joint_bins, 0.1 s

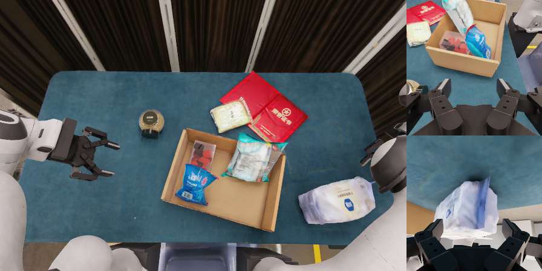R joints -31 51 -15 -78 6 72 -60, 356 -588 99, -63 52 -57, -59 -80 -8, 85. L joints -109 29 139 -153 -50 90 101, 316 251 241, -2 -71 -70, -100 -1 5, 68. Camera 161 -11 872, 36 1 -93, 6 -100 1

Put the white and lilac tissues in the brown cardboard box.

127 136 128 134 130 127 130 255 128 128 128 128 128 128 128 203
